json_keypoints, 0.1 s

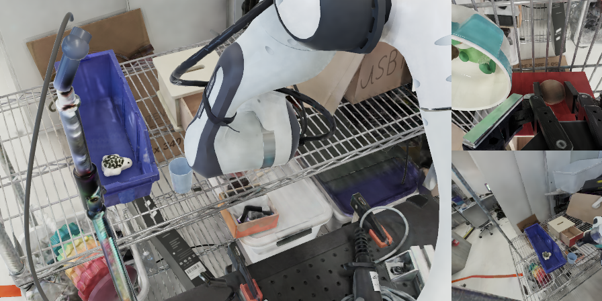R 639 54 57, 51 0 -86, -1 100 0, 33. Camera -109 351 856, 64 -26 -73, -38 -93 0
{"arm": {"points": [578.5, 53.4, 160.8, 639.5, 27.5, 57.2, 638.8, 80.4, 57.1]}}

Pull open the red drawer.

{"arm": {"points": [577.5, 53.0, 161.6, 637.2, 43.8, 57.4, 636.9, 63.8, 57.4]}}
